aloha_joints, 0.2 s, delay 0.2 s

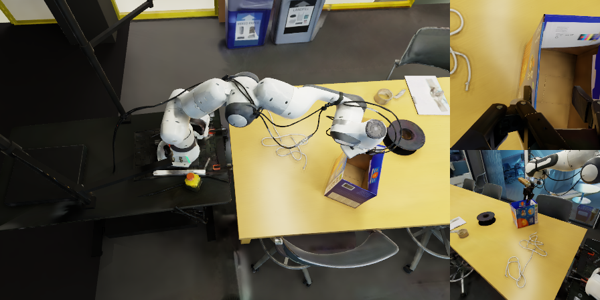R joints -13 42 -6 -70 22 119 85, 771 -164 291, 22 23 -95, 91 -39 12, 46. Camera 148 -702 1449, 4 45 -89, 100 -8 0
[-0.223, 0.727, -0.096, -1.222, 0.390, 2.074, 1.490, 0.54]

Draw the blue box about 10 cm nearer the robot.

[-0.225, 0.735, -0.102, -1.196, 0.407, 2.050, 1.505, 0.54]
